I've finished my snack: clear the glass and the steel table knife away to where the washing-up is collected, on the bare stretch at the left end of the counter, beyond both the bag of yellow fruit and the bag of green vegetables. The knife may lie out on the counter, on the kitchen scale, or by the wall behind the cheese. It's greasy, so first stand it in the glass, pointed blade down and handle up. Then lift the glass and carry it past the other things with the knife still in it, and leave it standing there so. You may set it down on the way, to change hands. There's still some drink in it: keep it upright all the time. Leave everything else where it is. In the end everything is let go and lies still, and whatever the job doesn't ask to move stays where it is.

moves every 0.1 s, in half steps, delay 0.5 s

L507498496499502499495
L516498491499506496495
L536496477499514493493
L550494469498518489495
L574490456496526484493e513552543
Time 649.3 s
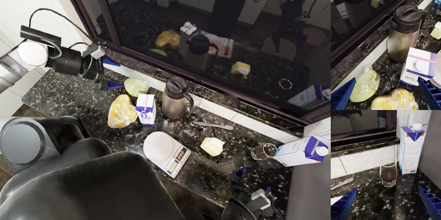C566 R587666250568528568570502429104e497657154 L454639348578560519523501403103e363595281

L588488445494532481495e519562556
L605482437494538476493
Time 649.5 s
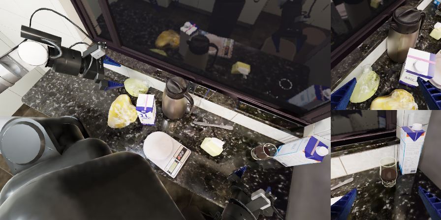C566 R587666250568528568570502429104e497657154 L455638348578560518522501402100e363596282

L611482431494542473495
L612482433495540472493
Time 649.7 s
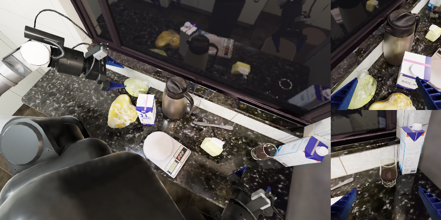C566 R587666250568528568570502429104e497657154 L459638346581557514517500401096e364598284

L612484433494538470495e568582576
L612486433494536473490e583590573
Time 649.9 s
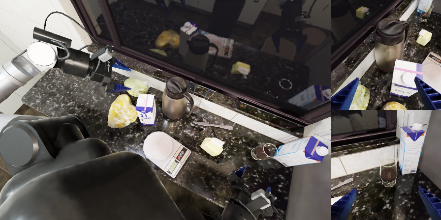C566 R587666250568528568570502429104e497657154 L467637341585552504507497400091e365603288

L615484433494536473493
L614496437498532483488
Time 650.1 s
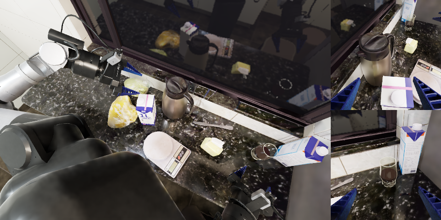C566 R587666250568528568570502429104e497657154 L478635334589544490492495400087e368608296

L614508443502526493491e610544564
L611524448510520505487e613528562
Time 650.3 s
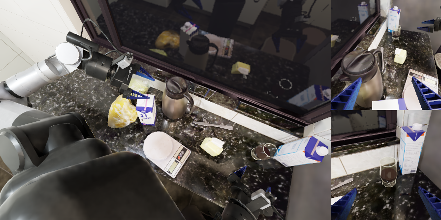C566 R587666250568528568570502429104e497657154 L489634327591535477477495403083e374614304

L612528450512516513491
L612542458519510526488
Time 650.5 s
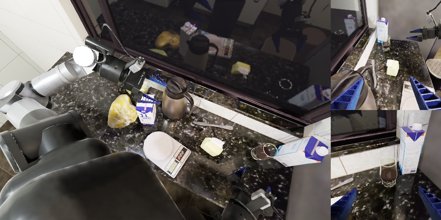C566 R587666250568528568570502429104e497657154 L501632320590525464464496407077e383622312

L611554464524506535491
L606560469526502536491
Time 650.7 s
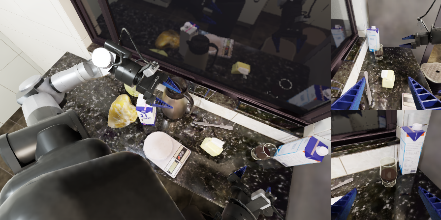C566 R587666250568528568570502429104e497657154 L513633314587521455454497411069e393626319

L600564472526500539495
L587576479521494537494
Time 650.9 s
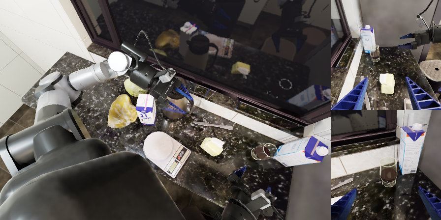C566 R587666250568528568570502429104e497657154 L525636308583525450449499414061e405628326

L577584491520486536500e628498473
L556600505517478536494
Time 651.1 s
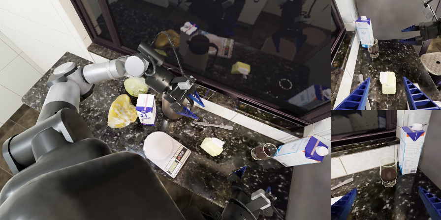C566 R587666250568528568570502429104e497657154 L536641305578538451447499415053e417624332

L548604513513472532500
L533618524512466530500
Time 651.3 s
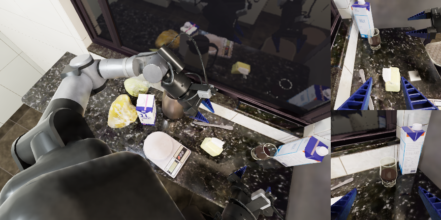C566 R587666250568528568570502429104e497657154 L547648302572553455448499415048e433620336

L525622529510460529500
L519616532511464526500
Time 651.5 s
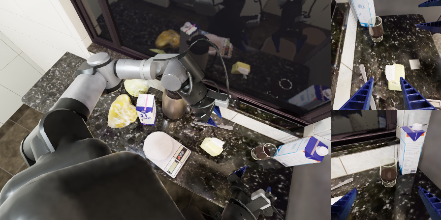C566 R587666250568528568570502429104e497657154 L556656300565566462451499413044e447619335

L519606532511470520500
L516586532508476514500e543526446
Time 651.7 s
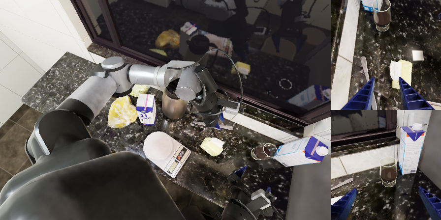C566 R587666250568528568570502429104e497657154 L562667301560575472460498408041e457620331

L513572529505480511500e537522449
L509552524501488507500
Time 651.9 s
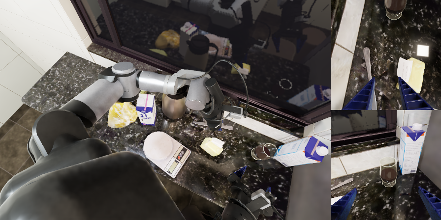C566 R587666250568528568570502429104e497657154 L565680304554582483473498404040e465622326

L508534520503494503500
L505518514
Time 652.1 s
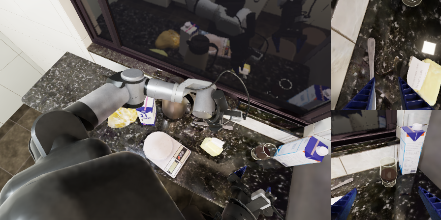C566 R587666250568528568570502429104e497657154 L567691307549587493485500401040e471624321

L504510507
L503502506
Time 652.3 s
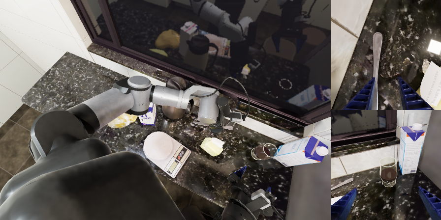C566 R587666250568528568570502429104e497657154 L569700310545589499493502400040e475626316

hold
hold
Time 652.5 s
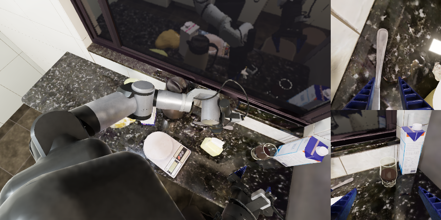C566 R587666250568528568570502429104e497657154 L570705312543590501496503400040e478628312

hold
L503500500
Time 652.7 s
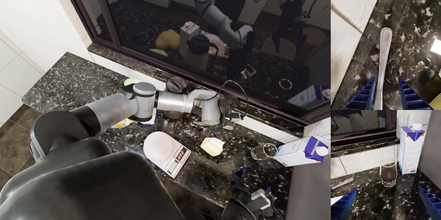C566 R587666250568528568570502429104e497657154 L570707313542591502497504400040e479628311

L504504502
L503506503
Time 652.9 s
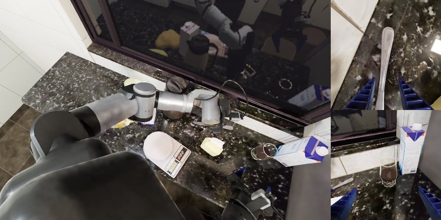C566 R587666250568528568570502429104e497657154 L570707314542591502498504400040e479628311

L503504503
L504504504499502499500
L503504503
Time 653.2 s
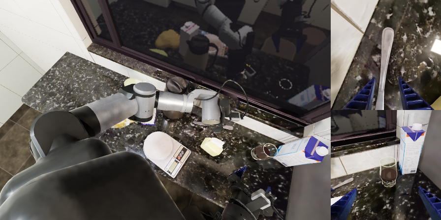C566 R587666250568528568570502429104e497657154 L570707314542591502497504400040e479628311

L501506504
L501506501
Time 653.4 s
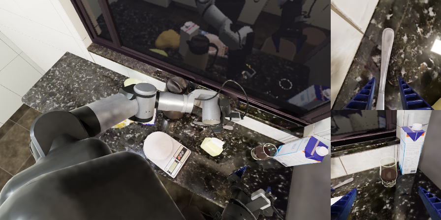C566 R587666250568528568570502429104e497657154 L571707314543590502497504400040e479628310

L503506503
L503506503
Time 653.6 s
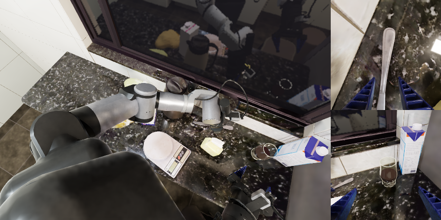C566 R587666250568528568570502429104e497657154 L571708314543590502497504400040e480628310

L503504503
L501504501
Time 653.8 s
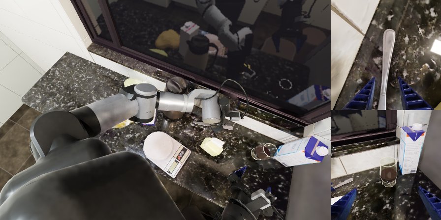C566 R587666250568528568570502429104e497657154 L571708315543590501496503400040e480628310

L500506500
L500506500
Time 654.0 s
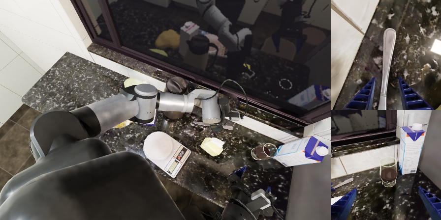C566 R587666250568528568570502429104e497657154 L572709315543590501496503400040e480628309

L499508499
L500508500
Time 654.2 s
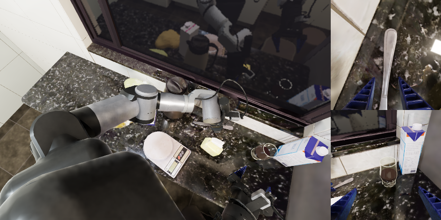C566 R587666250568528568570502429104e497657154 L572709315543590501496503400040e481628309

L500500500
L500500500
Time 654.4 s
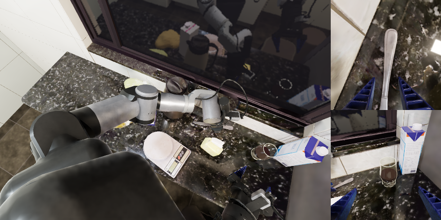C566 R587666250568528568570502429104e497657154 L572709315543590501497503400040e481628308

hold
hold
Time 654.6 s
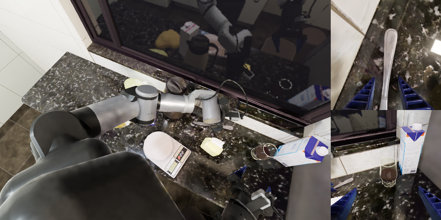C566 R587666250568528568570502429104e497657154 L572710315543590501497503400039e481628308

L500500500500500500460
L500500500500500500460
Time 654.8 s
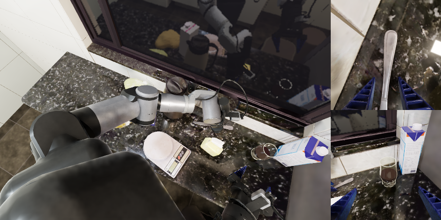C566 R587666250568528568570502429104e497657154 L573710315544590501496503400039e481628308

L500500500500500500475
L500500500500500500487
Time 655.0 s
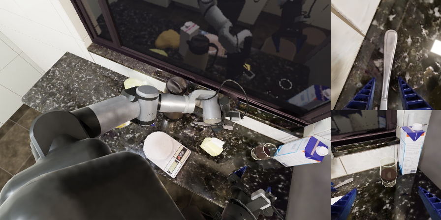C566 R587666250568528568570502429104e497657154 L573710315543590501497503400039e481628308

L500500500500500500487
L500500500500500500487
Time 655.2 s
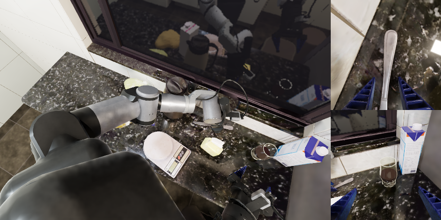C566 R587666250568528568570502429104e497657154 L573710315543590501497503400032e482627307

hold
hold
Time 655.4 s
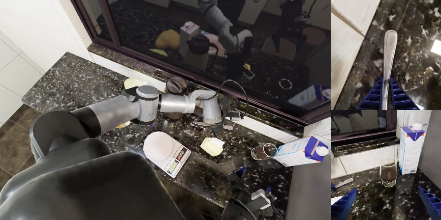C566 R587666250568528568570502429104e497657154 L573710315543590501497503400013e482627307

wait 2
R499496501501500501491 L499498496
R500494503501498501491 L497496491
R500484506506496503488 L496488484
R500478508508496506492 L497480476500502497490
R500468511510496507488 L501458466499504496490
R500460514514494509491 L503444462499506496490
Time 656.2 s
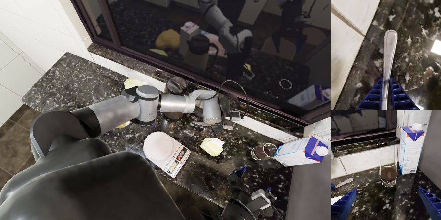C566 R587666250568528568570502429102e497657154 L573710315543590501497503400013e481628308

R499454517515492510487 L514418459496510490490
R499452517515492510491 L521400458496512487490
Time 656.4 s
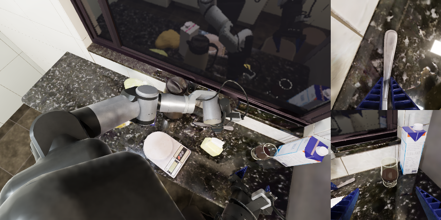C566 R587665251567528569571504430094e498657154 L572709314543590501497503400013e481628308

R498448518515490510488 L528382463496514484490
R498450518517490512492 L532374461494516481490
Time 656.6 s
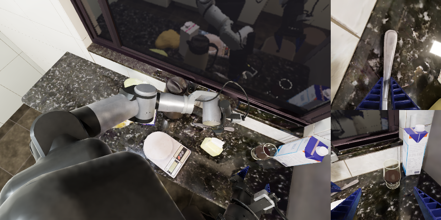C566 R587663252565527571572508431086e500657153 L572706311544590501497503400013e479628310

R501450518515492510488 L531376466492516477490
R501452518514492512491 L527382464491518473490
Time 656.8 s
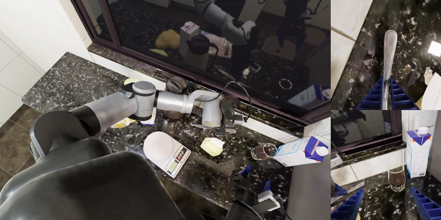C566 R586659253562526574573515434078e503656152 L572700307546589499494502400013e478627312

R499452517515490513487 L519396465488518467490e471512519
R501452516515490513491 L515406464487518460490e461530517
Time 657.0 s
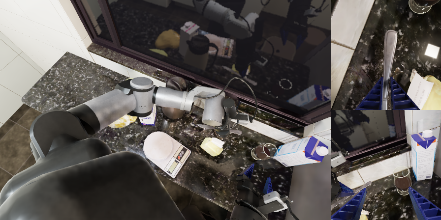C566 R586654255558524578575522437070e507655151 L575689303550587495490501401013e477624315

R502454517512492513488 L507424461484516454490
R501454518512492513492 L501432458482516448490
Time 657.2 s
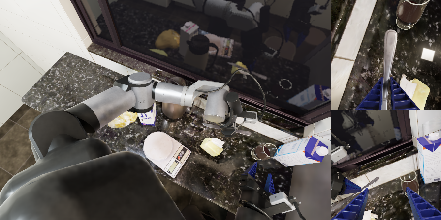C566 R585649257554522581576529442063e511654151 L578676299555583490484499401013e477621317

R499456517512490513500e537482498 L494446459483516450490
R502460514511492512500e534480498 L494452464483512453490
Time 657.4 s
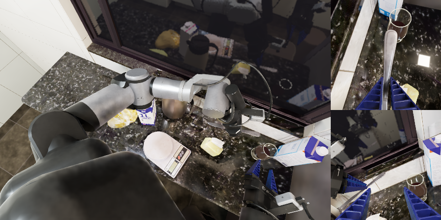C566 R585644260550520584576536446055e515653151 L580664295563576483477497403013e475620320

R504466510510494507500 L495460472486510461490
R501472510508494506500 L495470477488508470490
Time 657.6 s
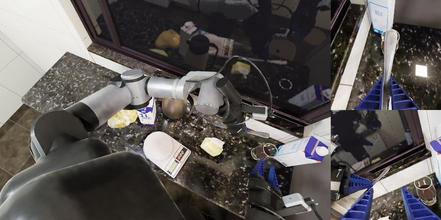C566 R585639261546518587576543451047e519651151 L582655291573564475470497405013e470624321

R503482506504498504500 L498480486492504480490
R503488503503500503500 L497488491495502489490
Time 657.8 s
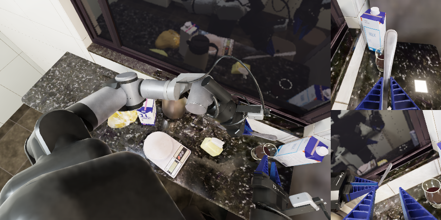C566 R584635264542516589575549456041e523650151 L582648287582547467464497407013e464629322

R501496501 L499492496497502494490
hold
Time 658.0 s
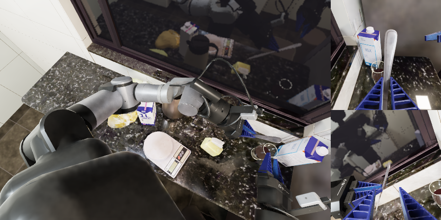C566 R584631265539514591574554460041e527648151 L582643283586531461459499409013e459634322

Le499508493
Le499508493
